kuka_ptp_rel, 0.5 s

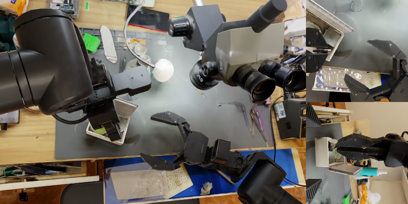R joints 21 -32 32 -105 -6 -13 30, 255 51 43, 33 91 -23, 94 -34 0, 100. L joints -74 59 -90 -128 59 68 -28, 264 126 63, -20 -29 -93, -95 -16 26, 12. Camera 155 207 719, 26 -27 -93, -7 -96 26

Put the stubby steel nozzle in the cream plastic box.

R: GRIP(100.0)
L: PTP_REL {A1 0.87, A2 -0.48, A3 -1.02, A4 1.10, A5 -1.36, A6 -1.28, A7 -0.04}
L: GRIP(6.2)
